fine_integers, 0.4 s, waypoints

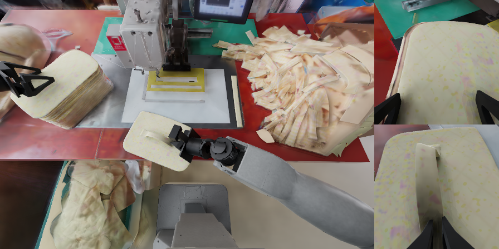R 372 107 17, 26 76 -59, 93 -37 -6, 9. L 572 556 146, 69 -49 -53, -53 -84 8, 83. Camera 261 54 516, 35 0 -94, 1 -100 0
37228,10701,1709,-20033,-13139,-9616,947,57168,55645,14563,24063,-6381,12953,8312

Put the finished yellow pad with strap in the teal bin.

36611,10492,1451,-20110,-13175,-9469,1004,56885,55247,14547,24068,-6266,12922,8266
